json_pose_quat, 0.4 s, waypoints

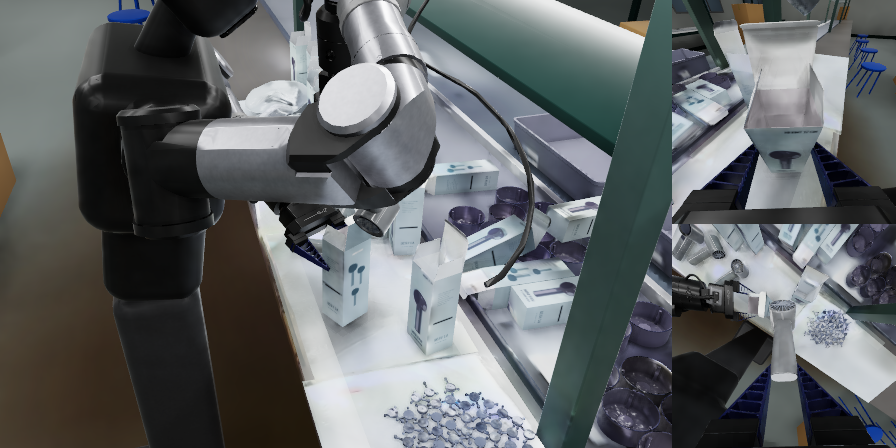R 262 -140 411, 10 9 -99, 61 -79 -1, 36. L 279 5 140, 43 -82 -38, -89 -46 1, 69. Camera 28 -898 832, 22 81 -55, 96 -26 0
{"right": {"position": [0.262, -0.140, 0.411], "rotation": [0.028, -0.945, -0.319, -0.062], "gripper": 0.036}, "left": {"position": [0.279, 0.005, 0.140], "rotation": [0.291, 0.711, -0.427, 0.476], "gripper": 0.069}}

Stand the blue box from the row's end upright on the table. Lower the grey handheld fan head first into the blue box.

{"right": {"position": [0.242, -0.055, 0.430], "rotation": [0.006, -0.972, -0.234, -0.026], "gripper": 0.000}, "left": {"position": [0.272, 0.003, 0.124], "rotation": [0.303, 0.697, -0.447, 0.472], "gripper": 0.065}}
